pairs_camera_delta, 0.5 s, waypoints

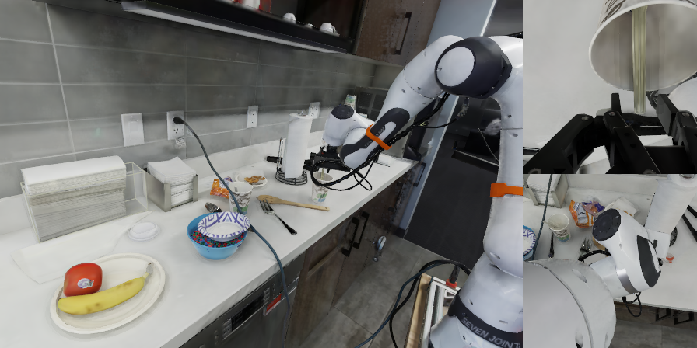R 269 -20 1134, 2 53 85, -98 -16 13, 40. Camera 532, 11 -91 -40

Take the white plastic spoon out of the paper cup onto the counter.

position x=+0 y=-1 z=+1 rotation rx=+0.2 ry=-0.4 rz=+0.3 grip=-39
